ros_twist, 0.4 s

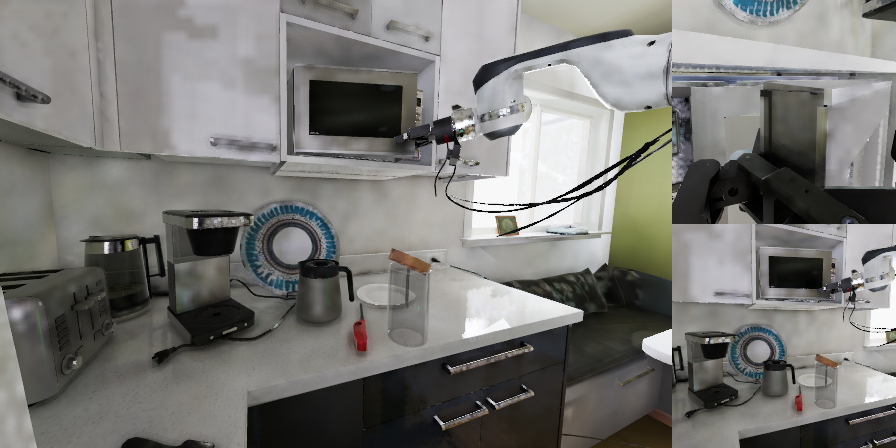R 736 194 566, 68 70 -19, -71 70 1, 88. Camera 49 668 368, 93 -35 -9, -35 -94 1

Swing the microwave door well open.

twist: {linear: {x: -0.129, y: 0.055, z: -0.001}, angular: {x: 0.00, y: 0.00, z: -0.02}}
gripper: {position: 0.088}
